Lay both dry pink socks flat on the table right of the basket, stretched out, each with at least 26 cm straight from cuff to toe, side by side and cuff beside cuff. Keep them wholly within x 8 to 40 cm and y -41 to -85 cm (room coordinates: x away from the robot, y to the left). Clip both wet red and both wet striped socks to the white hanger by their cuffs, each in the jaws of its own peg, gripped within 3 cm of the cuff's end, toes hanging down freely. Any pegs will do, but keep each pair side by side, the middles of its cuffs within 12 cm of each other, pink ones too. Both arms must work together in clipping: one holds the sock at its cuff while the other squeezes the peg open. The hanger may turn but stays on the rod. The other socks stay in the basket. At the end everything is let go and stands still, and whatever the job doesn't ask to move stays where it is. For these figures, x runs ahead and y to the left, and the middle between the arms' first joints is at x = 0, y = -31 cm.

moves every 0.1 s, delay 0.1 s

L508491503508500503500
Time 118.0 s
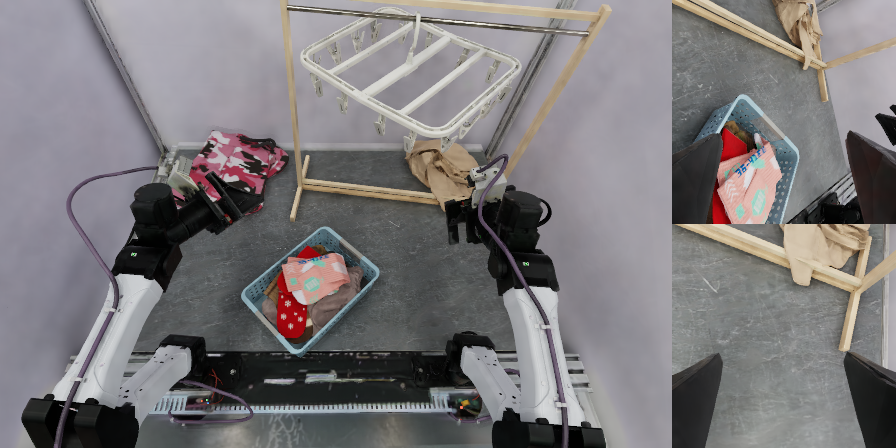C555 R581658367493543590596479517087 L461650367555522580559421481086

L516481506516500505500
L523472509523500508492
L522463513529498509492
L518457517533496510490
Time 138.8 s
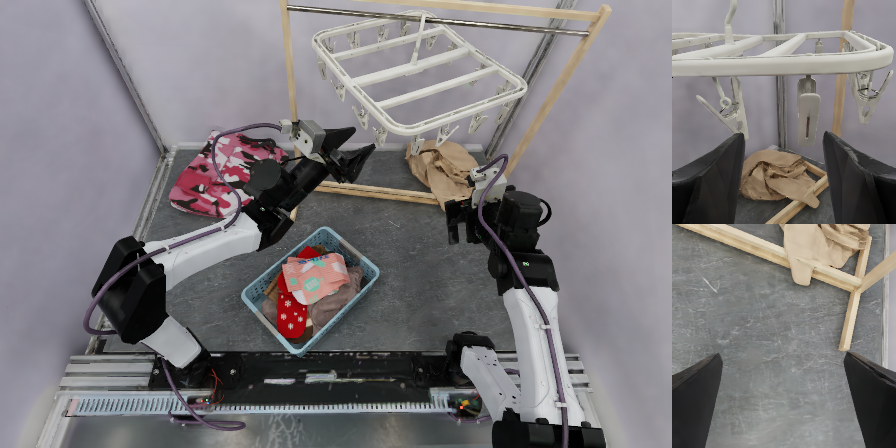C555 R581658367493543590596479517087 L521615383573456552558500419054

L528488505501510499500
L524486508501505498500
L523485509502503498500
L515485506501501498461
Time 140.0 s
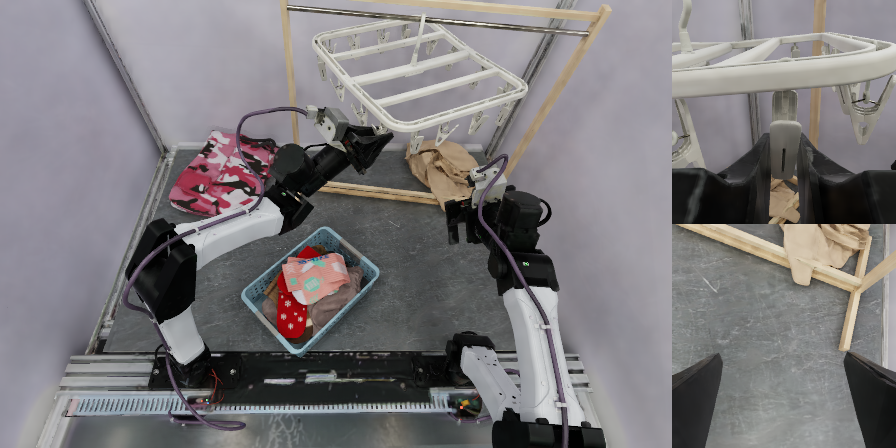C555 R581658367493543590596479517087 L532612386577454544551501414015

L531501494
L536506494
L535508498498499502500
L533507502499497503500
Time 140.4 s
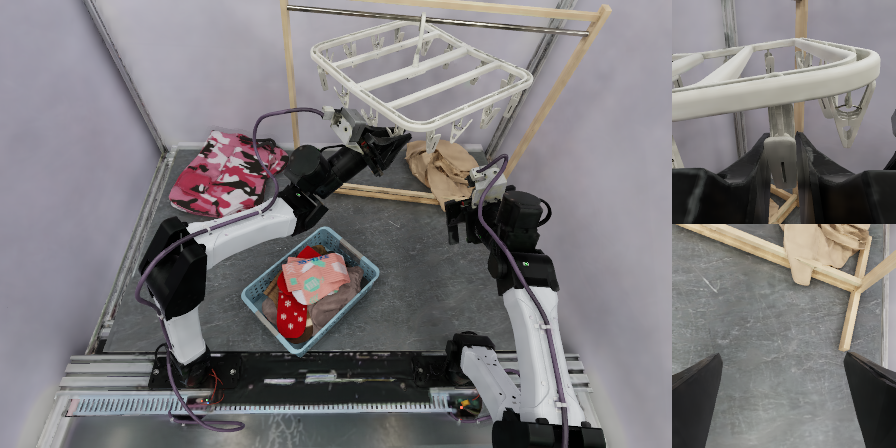C555 R581658367493543590596479517087 L543611381578453542547499412015

L532505505500497502500
L533505506500497502500
L532506507500497503500
L531508509500497503500
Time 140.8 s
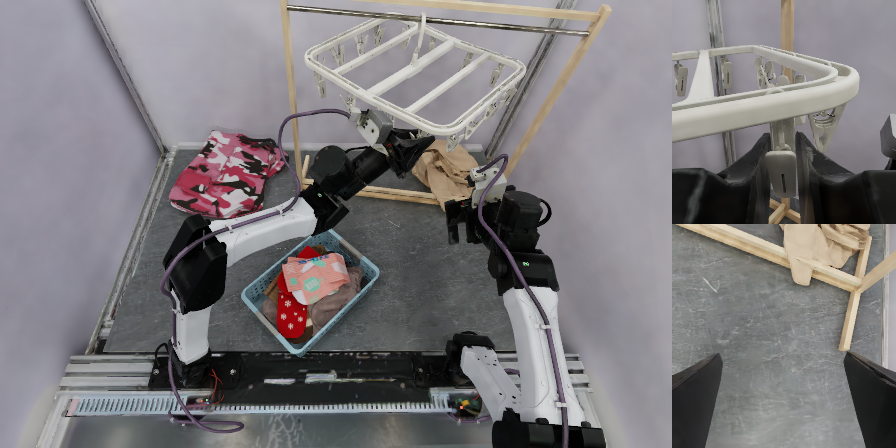C555 R581658367493543590596479517087 L554611381578453541546499411015

L528508510500497503500
L526507511500497503500
L525508511500497503500
L524508511500497503500
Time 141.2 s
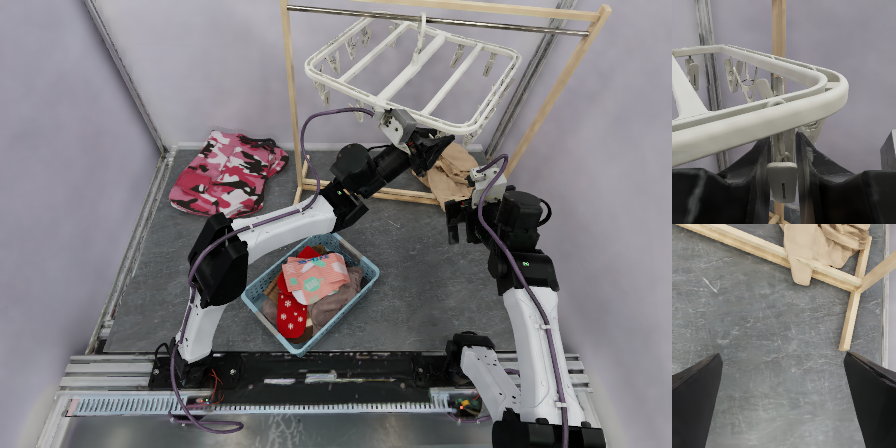C555 R581658367493543590596479517087 L563611382578452541546499411015

L521508511500497503500
L519509510500497504500
L516509511500497504500
L514509510500497504500
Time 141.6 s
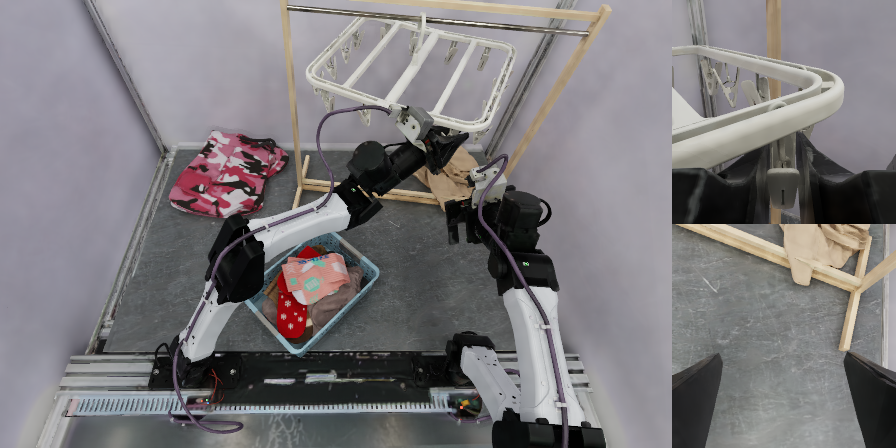C555 R581658367493543590596479517087 L569611384578452540546499411015

L513508510500497503500
L512508511500497503500
L508508509500497503513
L503508508500497503513
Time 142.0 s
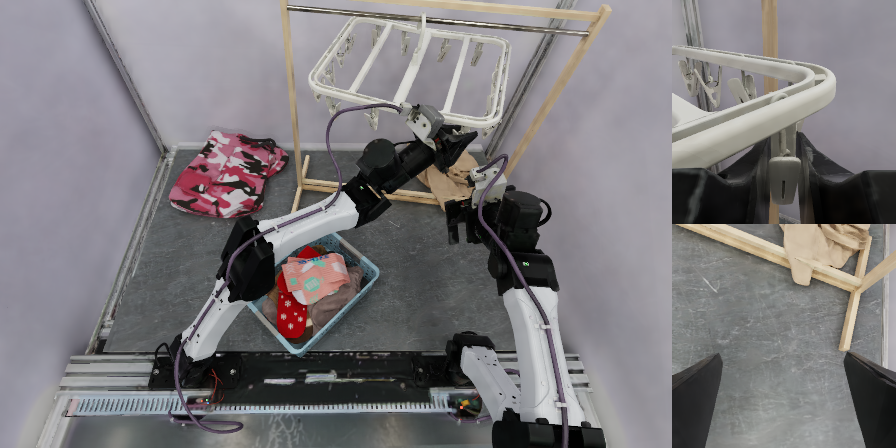C555 R581658367493543590596479517087 L574611385579453540545500411018

L500507507500497503510
L498504506500497502500
L499504505500497502500
L499505505500497502500
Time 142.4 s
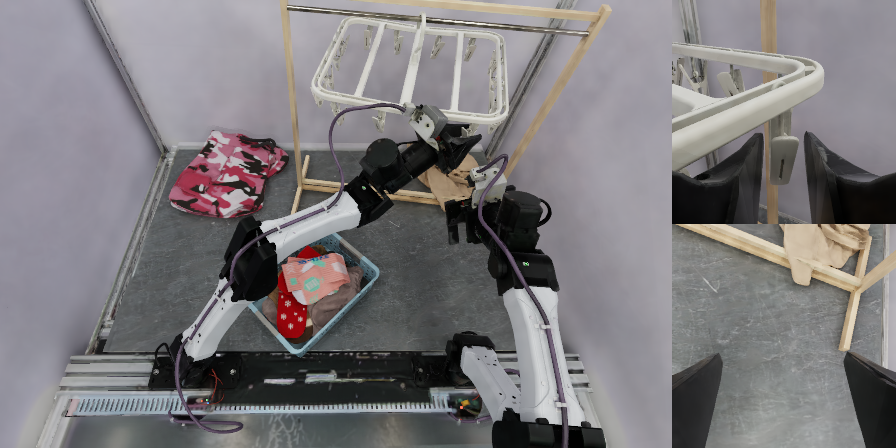C555 R581658367493543590596479517087 L574612385579454540545499411028

L486506497501497502500
L474506489
L463505479501497501500
L452484470503496497500
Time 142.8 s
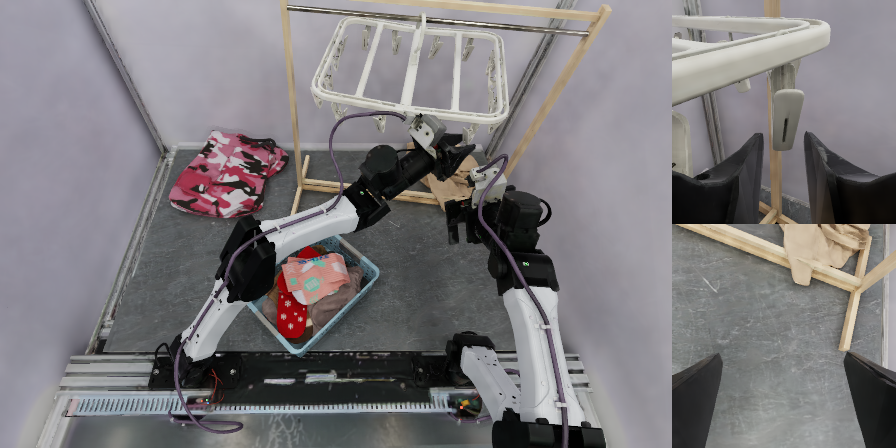C555 R581658367493543590596479517087 L572624385582463544547500412028

L455461471507496492500
L455454468508490490500
L457461466507485491500
L465480468504484495500
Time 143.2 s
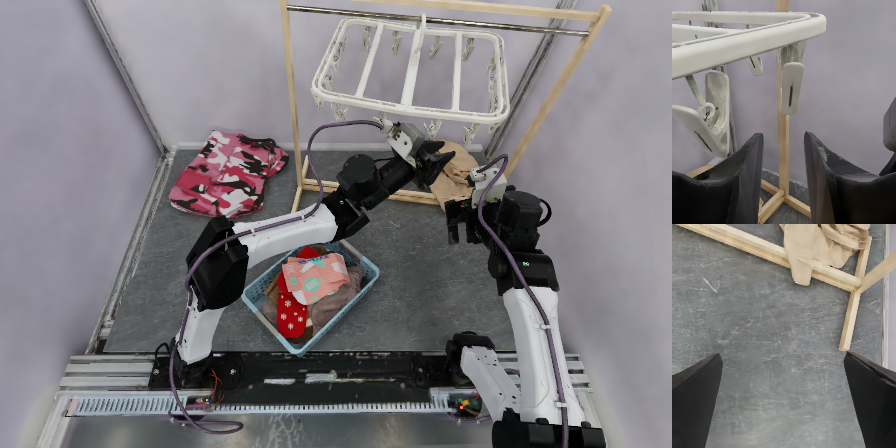C555 R581658367493543590596479517087 L560617378577459549554501416028

L463485469503482496500
L457484475504479496500
L454487481503479497500
L447485491503480496500
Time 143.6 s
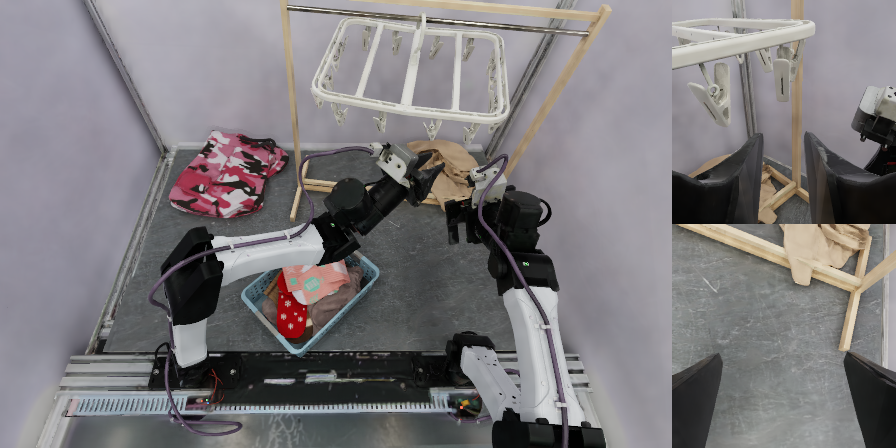C555 R581658367493543590596479517087 L552617369569459560566502425028

L444484498503483496500
L440488503503485496500
L453491503502489497500
L452492507502490497500
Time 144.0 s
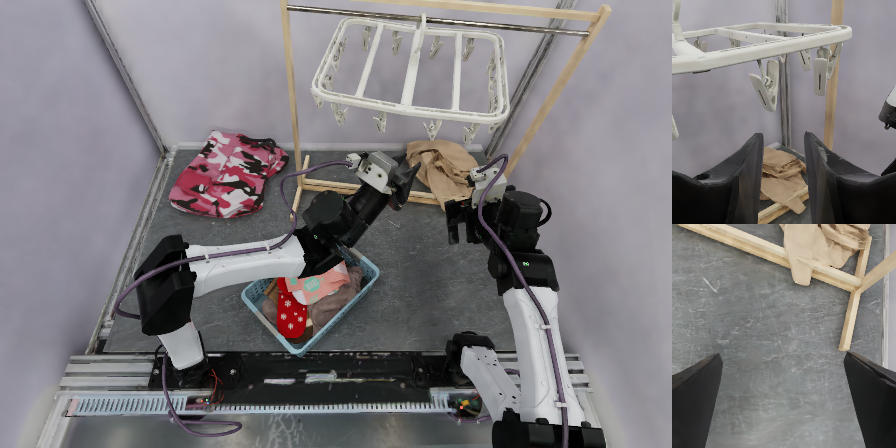C555 R581658367493543590596479517087 L539615369559457568576502435028

L452493509502491498500
L448498510502491499500
L445496512502491498510
L446495512502493498510
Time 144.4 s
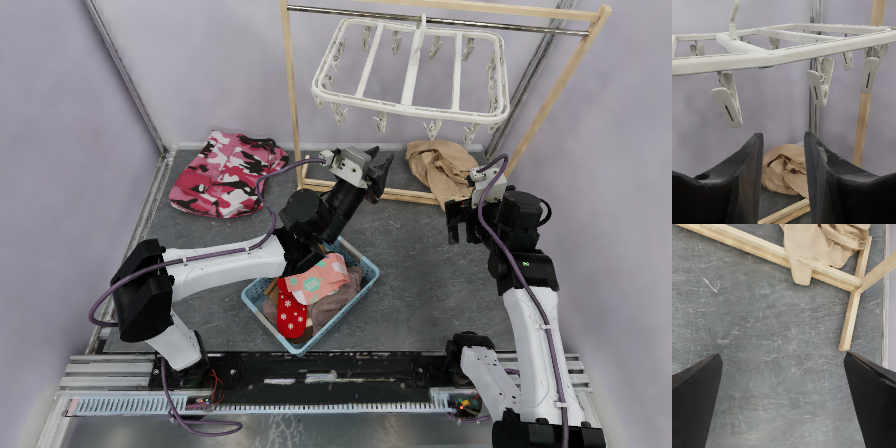C555 R581658367493543590596479517087 L526614374552456573582502443030

L457496509502495498507
L460498510502497498509
L467500508501500499509
L470503508501501500507
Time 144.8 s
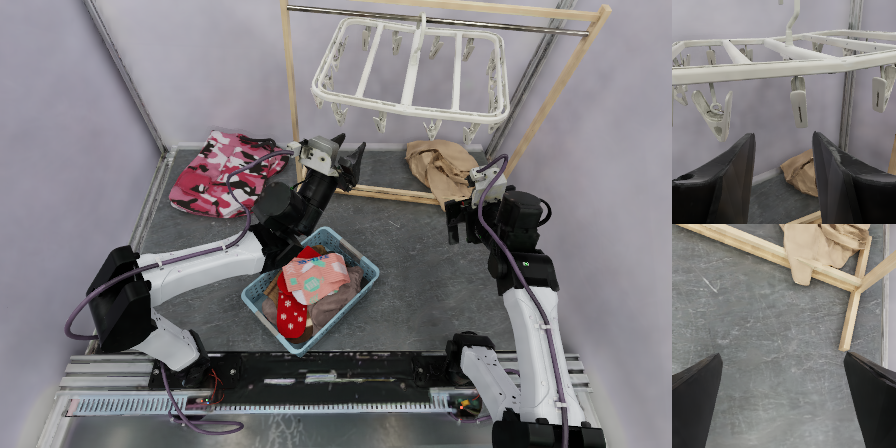C555 R581658367493543590596479517087 L512612379545455577587502451045

L480502503
L485503500500504499509
L489505499499504500509
L488507501499504500506
